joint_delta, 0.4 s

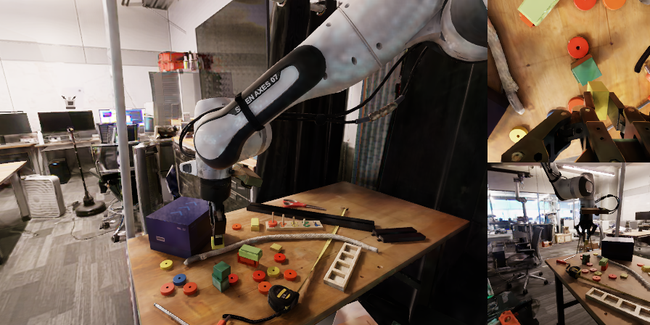R joints 15 15 0 -113 2 128 -47, 584 156 149, 0 1 -100, -87 49 0, 15. Camera 132 481 487, 71 -66 -25, -69 -72 -3

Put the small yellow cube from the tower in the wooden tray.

R500508499512498494502485
